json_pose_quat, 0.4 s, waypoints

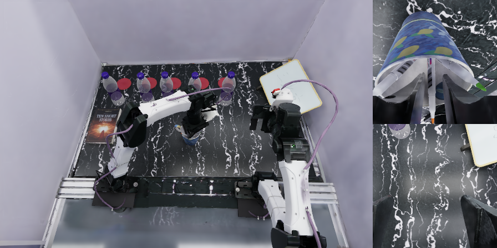R 225 -298 248, 86 2 -51, 2 -100 0, 91. L 226 -2 90, -7 -9 -99, -85 -51 10, 24. Camera -214 -38 958, 49 5 -87, 6 -100 -3
{"right": {"position": [0.225, -0.298, 0.248], "rotation": [0.007, -0.870, -0.010, -0.494], "gripper": 0.091}, "left": {"position": [0.226, -0.002, 0.090], "rotation": [0.056, 0.869, -0.491, -0.008], "gripper": 0.024}}

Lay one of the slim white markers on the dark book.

{"right": {"rotation": [0.008, -0.869, -0.011, -0.494]}, "left": {"position": [0.226, 0.002, 0.084], "rotation": [0.043, 0.874, -0.484, -0.011]}}
